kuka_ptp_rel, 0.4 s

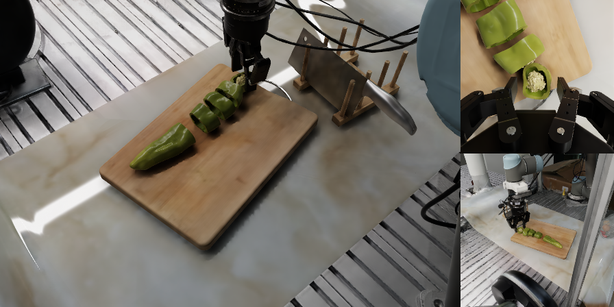R joints -16 -68 89 -110 -91 -89, 628 -72 44, 0 0 -100, 96 -27 0, 54. Camera 136 399 712, 45 -40 -80, -65 -76 1

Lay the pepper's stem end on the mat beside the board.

PTP_REL {A1 0.19, A2 0.11, A3 -0.20, A4 0.23, A5 -0.40, A6 0.73}
GRIP(33.8)
